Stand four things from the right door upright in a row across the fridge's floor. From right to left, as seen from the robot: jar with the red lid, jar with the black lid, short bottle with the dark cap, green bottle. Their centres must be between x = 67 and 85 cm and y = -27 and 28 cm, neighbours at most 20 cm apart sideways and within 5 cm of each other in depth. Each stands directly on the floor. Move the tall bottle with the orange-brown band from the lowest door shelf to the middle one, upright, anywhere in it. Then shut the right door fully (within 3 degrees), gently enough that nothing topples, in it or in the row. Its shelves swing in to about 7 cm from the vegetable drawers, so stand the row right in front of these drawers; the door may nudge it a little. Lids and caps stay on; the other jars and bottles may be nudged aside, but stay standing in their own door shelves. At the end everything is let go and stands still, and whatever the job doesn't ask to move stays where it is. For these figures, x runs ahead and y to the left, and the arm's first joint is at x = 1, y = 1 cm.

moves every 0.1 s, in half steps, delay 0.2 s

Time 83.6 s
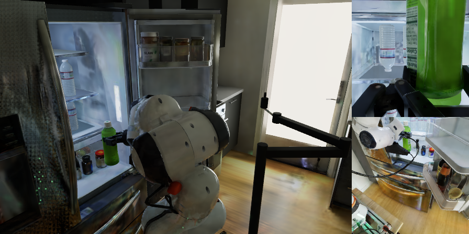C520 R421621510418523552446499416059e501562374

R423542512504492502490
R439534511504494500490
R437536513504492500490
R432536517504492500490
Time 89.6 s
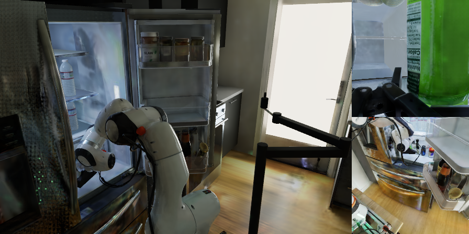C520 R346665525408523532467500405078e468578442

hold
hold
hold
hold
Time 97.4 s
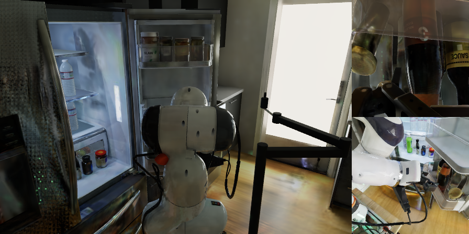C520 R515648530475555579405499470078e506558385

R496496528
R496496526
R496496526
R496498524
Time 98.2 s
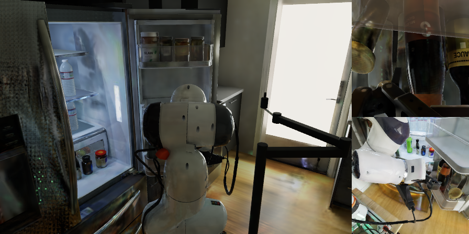C520 R514648534475556579405500470078e506557390

R502498496
R500496496
R498496496
R498496496
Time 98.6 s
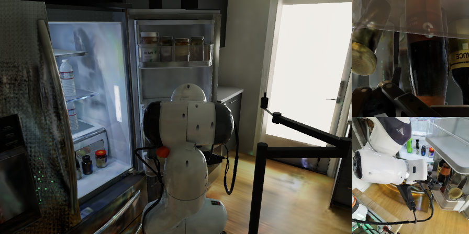C520 R515649535475556579405500470078e506557391

R498496496
R498496496
R498496496
R498496496
R498496496
R498498496
R498500496
R498502494
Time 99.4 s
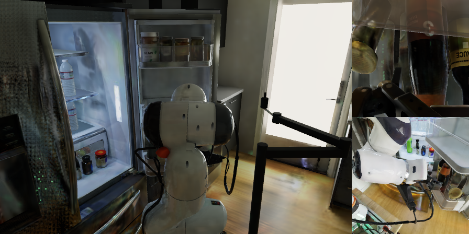C520 R515648535475556579405500470078e506557391

R498504496
R498504496
hold
hold
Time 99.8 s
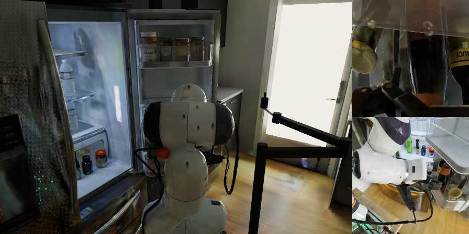C520 R515648535475556579405500470078e506557390

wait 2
R494512524
R486526547
R482542571
R481556591
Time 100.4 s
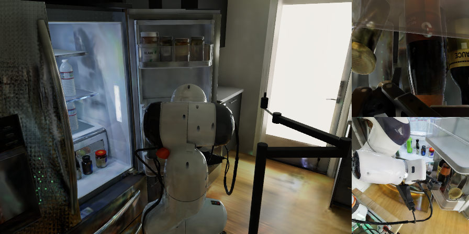C520 R514649535475555579405500470078e506557391

R485558591
R487556583
R493540564
R496526546
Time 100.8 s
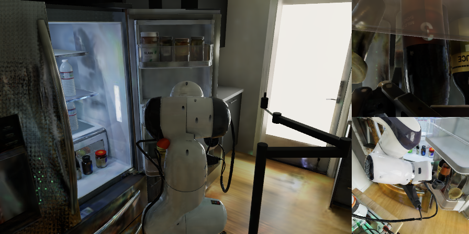C520 R511654542475555580405500470078e506557401

R497514532
R498508524
R498506520
R499506518
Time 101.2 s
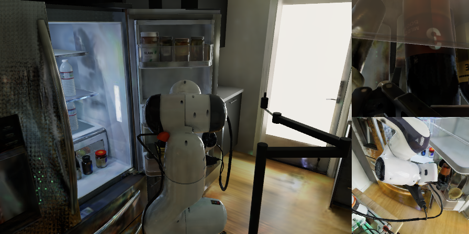C520 R511657546475556579405500470078e505557408

R499508518498500500460
R499508514498500500460
R501508508498502500460
R504504504500502500460
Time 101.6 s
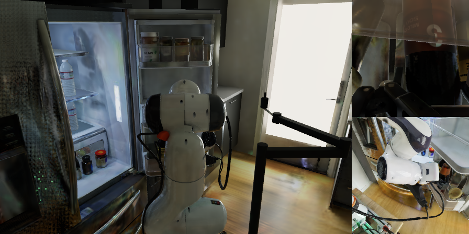C520 R510657548475556579405500469070e505557409

R504504498500502500460
R504504496498500500460
R508494497504500500460
R512482497510500503490
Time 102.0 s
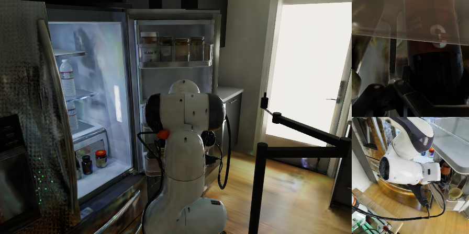C520 R510657549475556579405500470061e505557411

R516476495518500505490
R519468493524500506490
R519464489529500508490
R519458486531498509490
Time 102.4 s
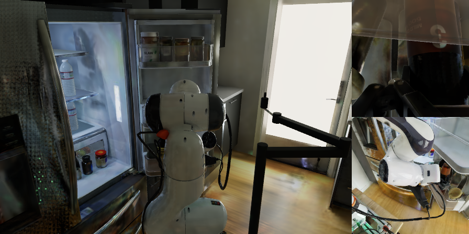C520 R511657550475553581404499470061e505557411

R520456480533498509490
R518452475533500509490
R514448473535500511490
R508446471535500511490
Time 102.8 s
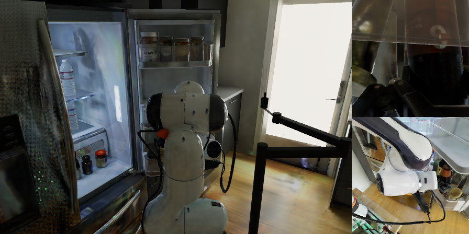C520 R514656550473541587405500470061e506557411

R506444470537500511490
R504440470537500511490
R502438470537500511490
R502438470537500511490
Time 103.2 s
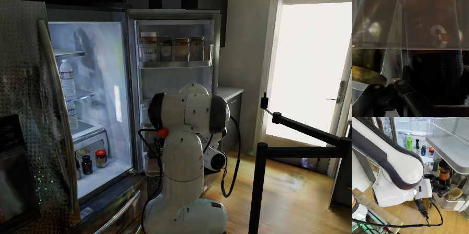C520 R516656548471528592405500470061e507557410

R500442474529500508490
R498446478520500506490
R495450484514500505490
R491448487512498505490
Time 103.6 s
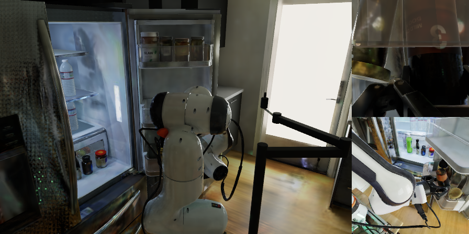C520 R518654546471516594404500470061e508557410

R491448487512498505490
R493450487512498503490
R493456487510500503490
R493464487508500503490
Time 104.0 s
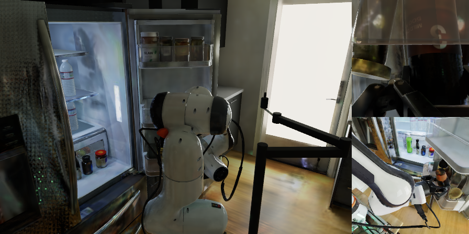C520 R518652546471514594405500470061e508557409

R493476491
R494488496
R496498502
R498504506
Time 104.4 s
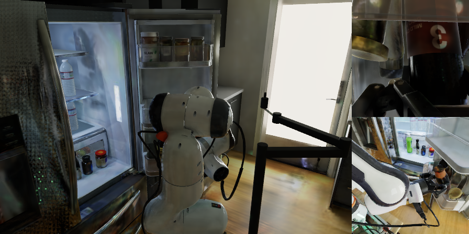C520 R517647544471510595404500470061e508557404

R500508506
R502508506
R504506506
R504506506
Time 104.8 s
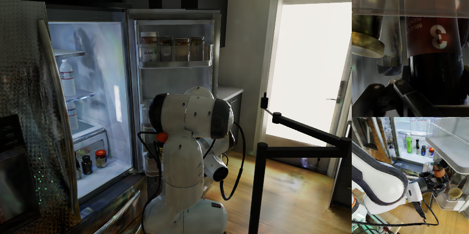C520 R516647543470510595405500470061e508557403

R504508506
R502506506
R502504506
R502500506
R502498506
R502498506
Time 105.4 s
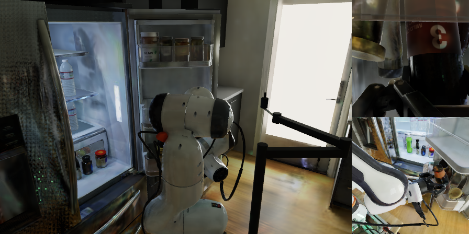C520 R517648543470510595405500470060e508557404

hold
hold
hold
hold
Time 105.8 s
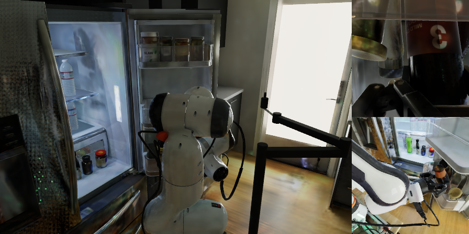C520 R517647544470510595404500470060e508557404

hold
R499482488504500500490
R502464478508500503490
R503446466510500503490
R504432454512500503490
R503422442510500503490
R501418434506498502490
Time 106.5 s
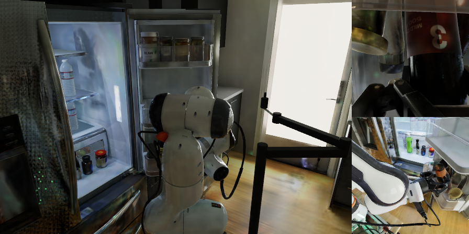C520 R517644544471508595404500471060e508557402

R500420420e465518363
R503424410496498500490e460526352
R505422394486500497490
R501418384477500492490
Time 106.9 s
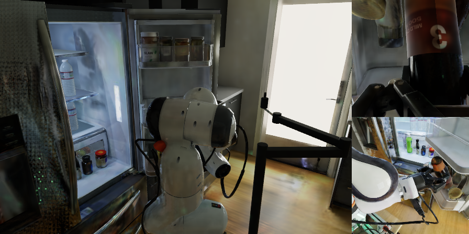C520 R518634539470503595405500470060e507558390

R491398387471500490490
R482376394469502487490
R471358415473504488490
R459350436477506488490
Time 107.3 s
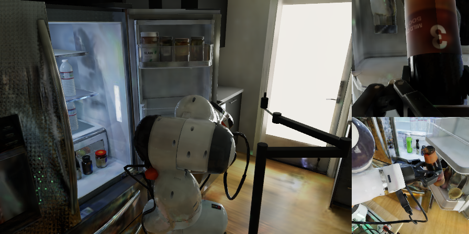C520 R518623528468516593405498468060e502563370

R466344455487508491490
R478342472493508493490
R501344484498510496490
R517346491500510498490
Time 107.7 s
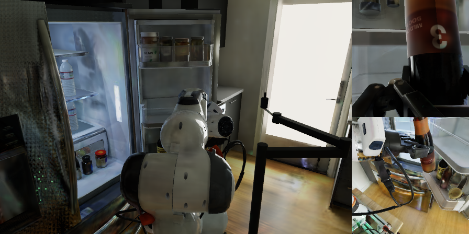C520 R510601519467528590406499466060e498573352

R520346496500508498490
R520344498502508498490e467494515
R518354520510506501490e498478526
R515366539520506504490
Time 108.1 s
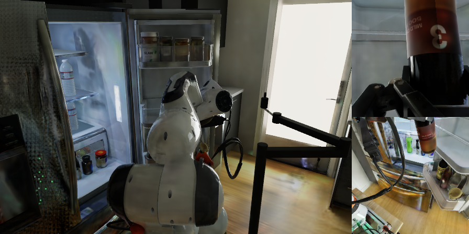C520 R509578517468527591405499467060e493576349

R512414571524504506490
R514454599527504508490
R517486594522504506490
R516512600516506501490
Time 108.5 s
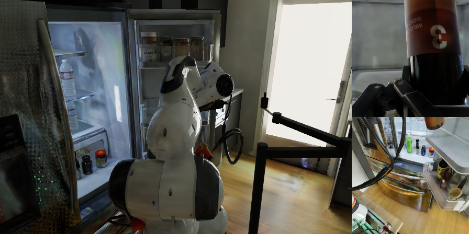C520 R509560520468516593405499468060e495574352

R516522600512506499490
R516512578508508497490
R515526567504508494490
R515540557502508494490
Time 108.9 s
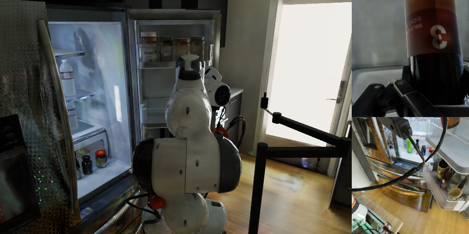C520 R508563532467507594406497467060e504567361

R514556553500506494490
R514568551498506494490
R510562549489506491490
R506552545481504488490
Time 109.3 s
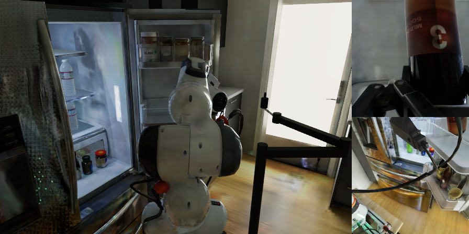C520 R508570540468507594405497468060e506563369

R503538538475504486490
R503528534471506486490
R503522532469506485490
R503520532469508485490
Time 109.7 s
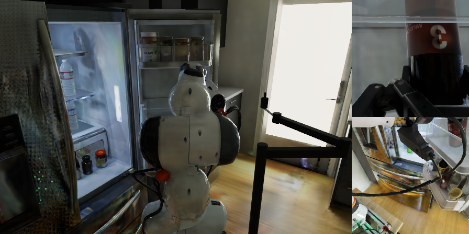C520 R508581545467517593406498467060e506561375

R508516531471508486490
R512514531473508488490
R512512531475508488490
R512510531475506490490
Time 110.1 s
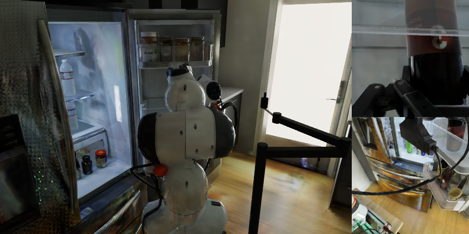C520 R505585548469533589406499467060e504560379

R512510529475506490490
R512508529479504490490
R512504525483504491490
R514506521489504493490
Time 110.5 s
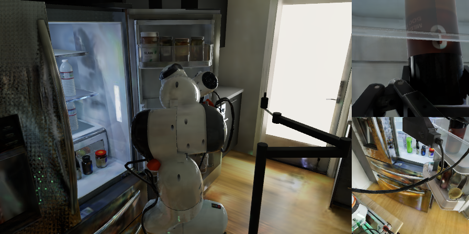C520 R505588550471546584405499468060e500559383

R514508519490506495490
R515510515492506495490
R515508513494504496490
R515508511494504496490
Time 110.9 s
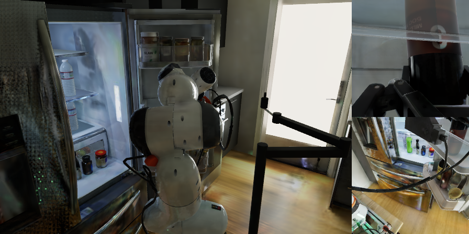C520 R504589552472551581405499468060e499558386

R515508509496504496490
R515508509496504496490
R515508509496504496490
R515508509496504496519
R513508507496504496519
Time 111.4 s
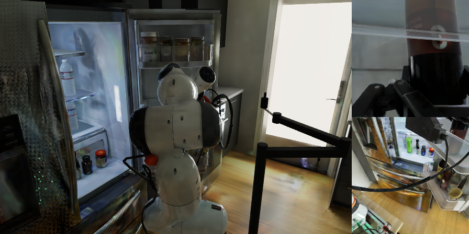C520 R504589553472551581405498469060e498558387

R512508505496502496519
R506508502498502498513
R500510500
R496508498
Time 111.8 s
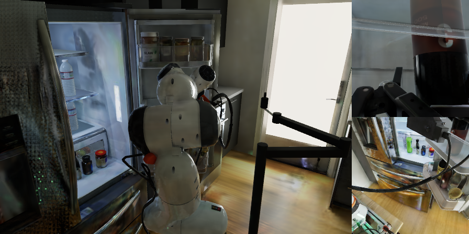C520 R506589554475553581405500470078e498558388

R496506498
R498504498
R498502496
R500502496
